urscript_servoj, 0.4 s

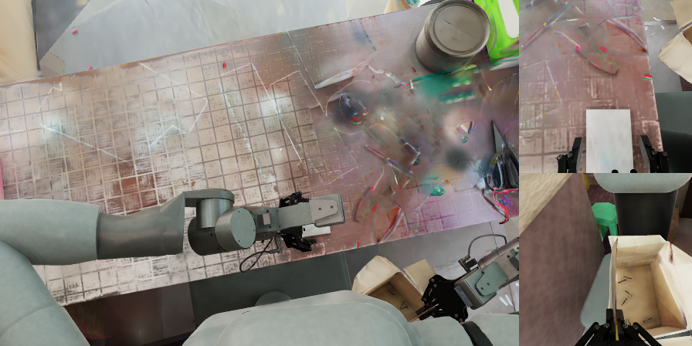R joints 34 108 -97 -119 22 -39 54, 4 -260 21, -39 73 -56, 92 33 -21, 2. L joints -75 31 106 -127 -73 45 10, 207 -81 25, -2 -57 -82, -100 2 1, 70. Camera 151 19 961, 17 -3 -98, -17 -99 0
servoj([0.5917, 1.8887, -1.7006, -2.0703, 0.3791, -0.6768, 0.9460]) # right
rq_move(247) # right
servoj([-1.3020, 0.5497, 1.8459, -2.2111, -1.2742, 0.7767, 0.1807]) # left
rq_move(2) # left

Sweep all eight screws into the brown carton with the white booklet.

servoj([0.6111, 2.1246, -1.5420, -2.2212, 0.5897, -0.6761, 1.1437]) # right
rq_move(255) # right
servoj([-1.4126, 0.6231, 1.7871, -2.2147, -1.2959, 0.8029, 0.0357]) # left
rq_move(0) # left
